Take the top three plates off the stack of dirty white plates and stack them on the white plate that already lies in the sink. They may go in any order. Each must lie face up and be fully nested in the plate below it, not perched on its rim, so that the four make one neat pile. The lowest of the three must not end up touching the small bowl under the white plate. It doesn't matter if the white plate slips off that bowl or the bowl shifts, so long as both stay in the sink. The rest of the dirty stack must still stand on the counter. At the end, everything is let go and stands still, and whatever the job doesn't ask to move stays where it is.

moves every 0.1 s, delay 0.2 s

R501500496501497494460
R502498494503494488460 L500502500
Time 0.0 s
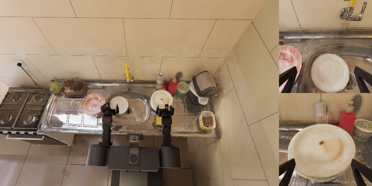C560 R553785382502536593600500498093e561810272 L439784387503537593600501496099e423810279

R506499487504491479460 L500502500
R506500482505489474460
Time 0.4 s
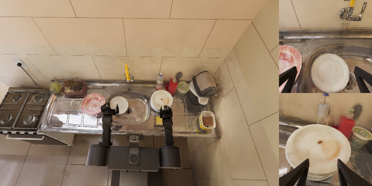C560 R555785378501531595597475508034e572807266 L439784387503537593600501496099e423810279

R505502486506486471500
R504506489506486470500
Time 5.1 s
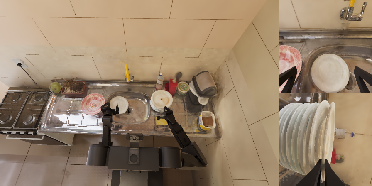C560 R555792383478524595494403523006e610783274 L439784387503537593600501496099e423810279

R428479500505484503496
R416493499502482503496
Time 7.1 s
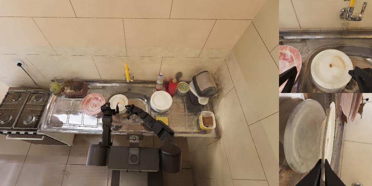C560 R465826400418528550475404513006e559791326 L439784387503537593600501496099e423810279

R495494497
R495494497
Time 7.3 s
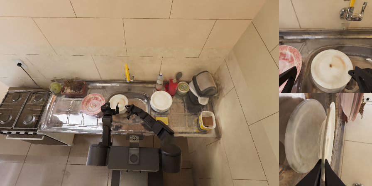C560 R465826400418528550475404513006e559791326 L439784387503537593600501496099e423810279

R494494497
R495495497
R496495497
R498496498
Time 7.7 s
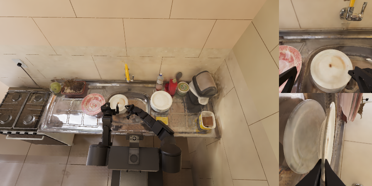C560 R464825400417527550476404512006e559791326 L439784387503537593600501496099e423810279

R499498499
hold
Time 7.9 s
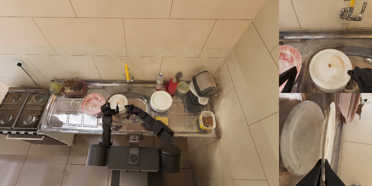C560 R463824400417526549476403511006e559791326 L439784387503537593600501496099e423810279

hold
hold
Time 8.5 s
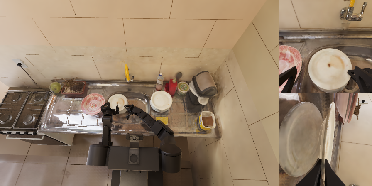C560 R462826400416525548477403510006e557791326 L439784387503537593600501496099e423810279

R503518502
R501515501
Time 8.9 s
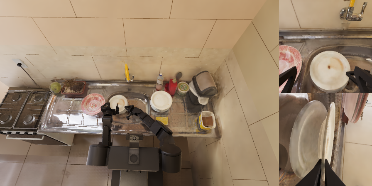C560 R463830400416525549477403510006e556791327 L439784387503537593600501496099e423810279

R506505498499500498540
R506506498499501498522
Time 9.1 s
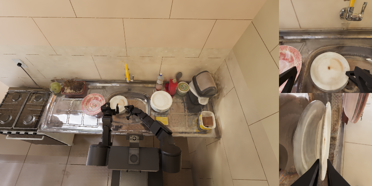C560 R463830400416524549477403510034e555791327 L439784387503537593600501496099e423810279

R507508499499501498509
R508510499
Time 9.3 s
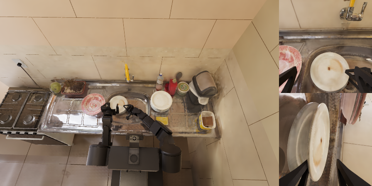C560 R462829400416524548478403509053e555791327 L439784387503537593600501496099e423810279

R509511500498501498500
R509510500498501498500
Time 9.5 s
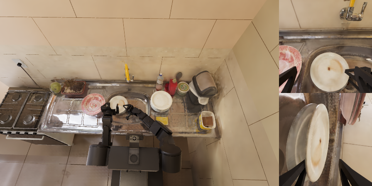C560 R461829399416524548478403509055e555792326 L439784387503537593600501496099e423810279

R508509500
R505506501
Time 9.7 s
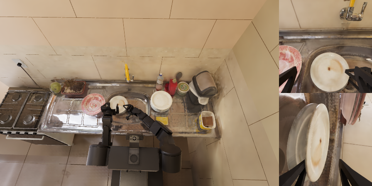C560 R462829399416524548478403510055e556792326 L439784387503537593600501496099e423810279

R502503501
R501502501
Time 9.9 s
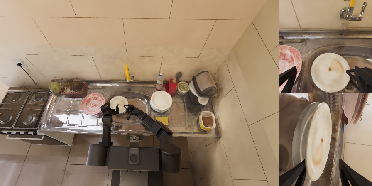C560 R463830399416525549477403510055e556792326 L439784387503537593600501496099e423810279

hold
hold
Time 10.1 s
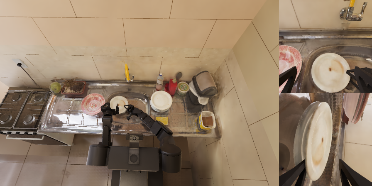C560 R464831399416526549476403511055e556792326 L439784387503537593600501496099e423810279

hold
hold
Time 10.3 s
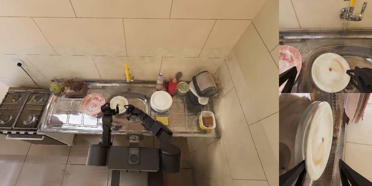C560 R464831400417526549476403511055e556792326 L439784387503537593600501496099e423810279

hold
R499500500500500500520
R499500500500500500520
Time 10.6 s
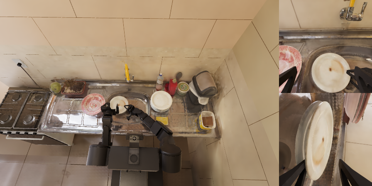C560 R464831400417526549476403511055e556792326 L439784387503537593600501496099e423810279

R500499500500500500512
hold
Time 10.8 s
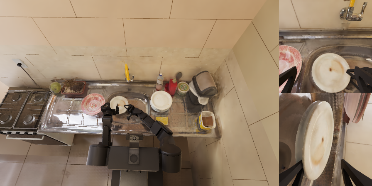C560 R464831400417525549477403510072e556792326 L439784387503537593600501496099e423810279

hold
hold
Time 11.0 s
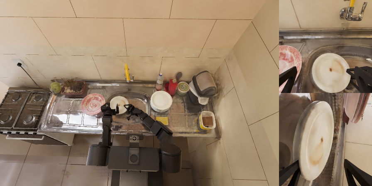C560 R464831400417525549477403510073e556792326 L439784387503537593600501496099e423810279

hold
R504499497
R509498495
R515496492
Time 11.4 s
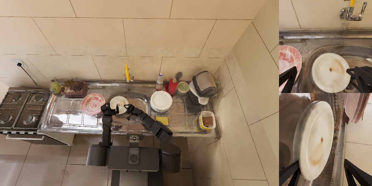C560 R464831400417526549476403511073e557792326 L439784387503537593600501496099e423810279

R520498490
R520486488
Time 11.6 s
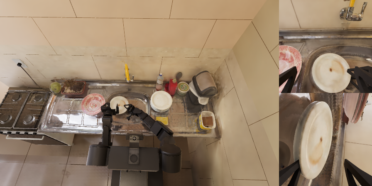C560 R466830398417527549475404511074e560792325 L439784387503537593600501496099e423810279

R519475488500501501500
R522458486502505502460
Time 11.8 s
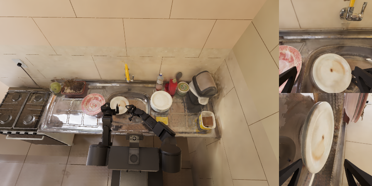C560 R471829396417529549474404512074e566792322 L439784387503537593600501496099e423810279

R525448484502509503460
R533442477502511505460
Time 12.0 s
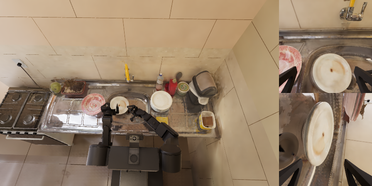C560 R475825395420530552473405513061e571792320 L439784387503537593600501496099e423810279

R539440474503512505480
R549450470503514504500
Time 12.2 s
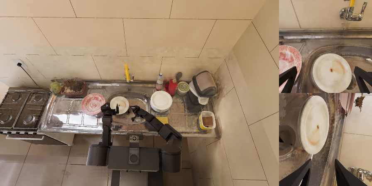C560 R482816392425529560476404516024e578791315 L439784387503537593600501496099e423810279

R554460468503516504500
R557472465501516503500
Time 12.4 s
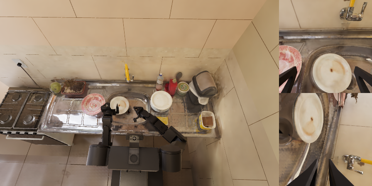C560 R492806387432527569479404517019e586791308 L439784387503537593600501496099e423810279

R559476465500517502500
R561476468502517502500
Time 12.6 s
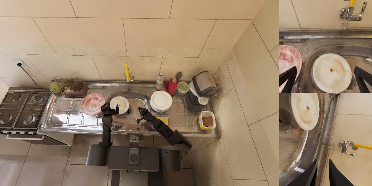C560 R507801379444526579483404520019e596790296 L439784387503537593600501496099e423810279

R561477470502516503500
R565485476500515502500
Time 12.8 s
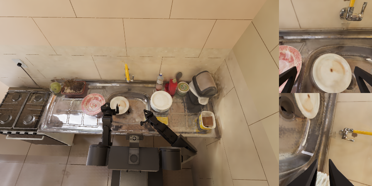C560 R517798375453525584485403521019e601788288 L439784387503537593600501496099e423810279

R568487484501514501500
R567492493501512500500
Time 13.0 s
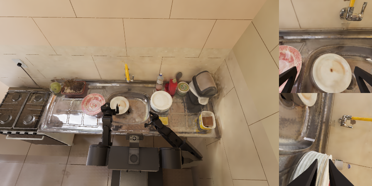C560 R532795369464525590491403523019e609782276 L439784387503537593600501496099e423810279

R563497497500510500500
R549500502500508500500
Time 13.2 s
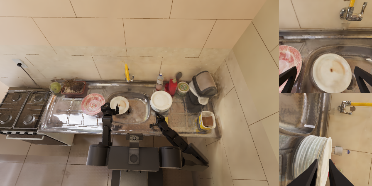C560 R542794367470524592492403523019e614778271 L439784387503537593600501496099e423810279

R539505506499506499500
R521507514499504500500
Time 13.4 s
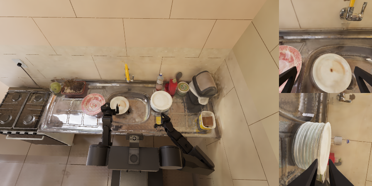C560 R553793367475523594493403522019e617773266 L439784387503537593600501496099e423810279

R511508519499503499500
R503505519
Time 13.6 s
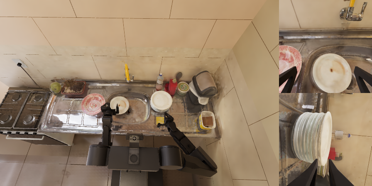C560 R557794368477524594494403523019e618771266 L439784387503537593600501496099e423810279

R498500516
R496502507
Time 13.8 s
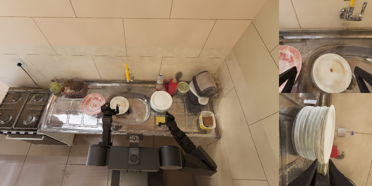C560 R559795372479524595493403523019e618772267 L439784387503537593600501496099e423810279

R499501504
R500499503
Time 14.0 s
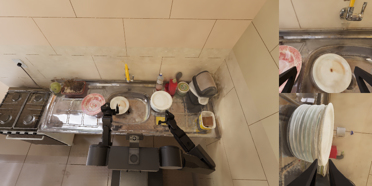C560 R558796373479524595494403524019e617773268 L439784387503537593600501496099e423810279

R500498503
R500498503
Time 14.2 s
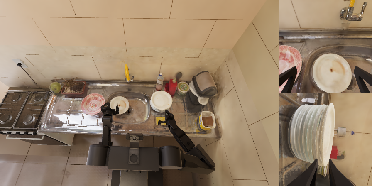C560 R558795374479524595494403524019e617773268 L439784387503537593600501496099e423810279

R499498503
hold
hold
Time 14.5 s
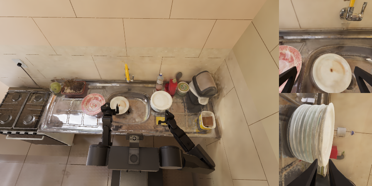C560 R558795374479524595494403523019e617773269 L439784387503537593600501496099e423810279

hold
hold
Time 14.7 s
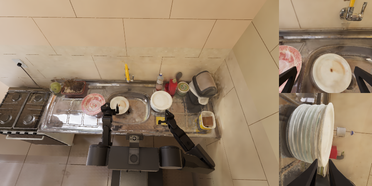C560 R558795374479524595494403523019e617774269 L439784387503537593600501496099e423810279

hold
R498502506
R497504512
R497504515
R498504514
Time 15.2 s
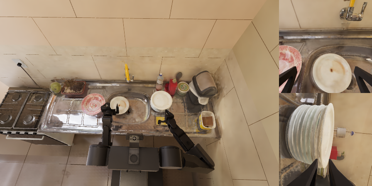C560 R557796377478524595495403523019e616775271 L439784387503537593600501496099e423810279

R498504513
R497503513
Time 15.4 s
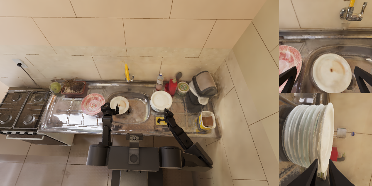C560 R557797380479524595495403523019e614777273 L439784387503537593600501496099e423810279

R499502508
R500501503
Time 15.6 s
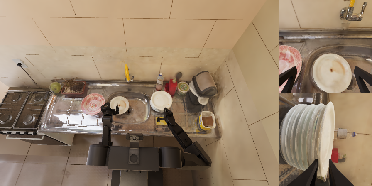C560 R556797382479524595495403523019e613778275 L439784387503537593600501496099e423810279

R501501500500500499481
R501500499500500499481
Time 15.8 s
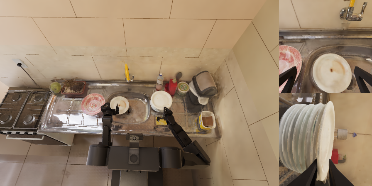C560 R556797382479524595495403524013e613778276 L439784387503537593600501496099e423810279

R501500500501500499493
hold
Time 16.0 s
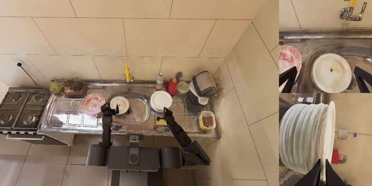C560 R556797382479524595495403524006e613778276 L439784387503537593600501496099e423810279

hold
hold
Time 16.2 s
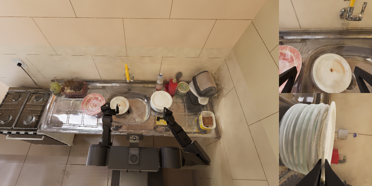C560 R556798382479524595494403524006e613778276 L439784387503537593600501496099e423810279

R501487499502500501496
R501474499505500502496
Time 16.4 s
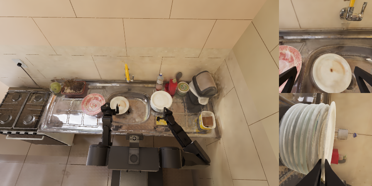C560 R556798382479524595494403524006e613778276 L439784387503537593600501496099e423810279

R487465499507497502496
R475456500508494503496
R450466502507489503496
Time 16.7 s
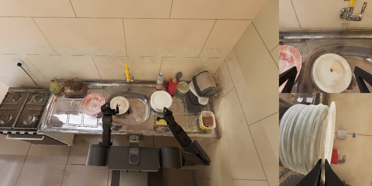C560 R554793382477522595494402521005e613778276 L439784387503537593600501496099e423810279

R431477502505485503496
R418491500503483503496
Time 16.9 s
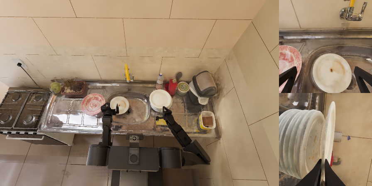C560 R546789384471519594493402518005e611780281 L439784387503537593600501496099e423810279

R419493499502482502496
R425498505502483502496
